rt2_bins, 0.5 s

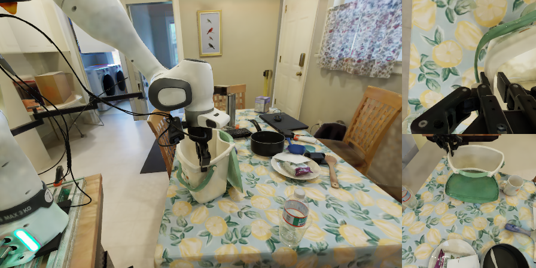R 506 -37 202, 1 1 -100, 19 98 1, 14. Camera 313 -523 577, 33 84 -43, 92 -40 -6

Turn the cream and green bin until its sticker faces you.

0 128 128 127 128 128 128 255
